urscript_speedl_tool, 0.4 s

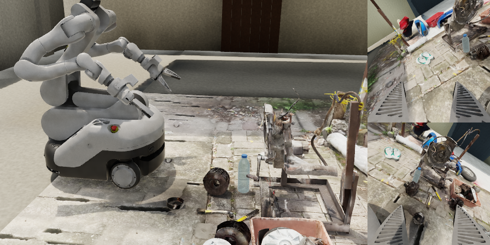R -162 602 1755, 76 63 -13, 17 -39 -90, 119. L -58 591 2299, 79 60 -10, -42 41 -81, 119. Base. Camera 1056, 0 34 94, 100 0 0

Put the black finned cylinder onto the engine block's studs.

speedl(in_tool([0.000, 0.000, 0.000, 0.00, 0.00, 0.00]), a=5) # right
rq_move(3) # right
speedl(in_tool([0.000, 0.000, 0.000, 0.00, 0.00, 0.00]), a=5) # left
rq_move(0) # left
set_base([0.050, 0.013, 0.030])
